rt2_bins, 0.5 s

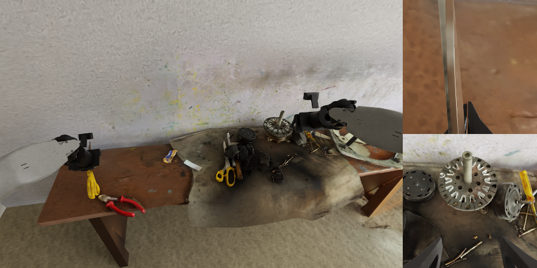R 750 -327 196, 66 8 -74, 11 -99 0, 59. L 661 487 64, 42 6 -90, 17 -99 2, 1. Base. Camera 154 61 693, 74 0 -67, 0 -100 0

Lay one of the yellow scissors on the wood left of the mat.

0 128 128 128 128 128 128 86 131 133 110 130 124 129 255 128 128 129
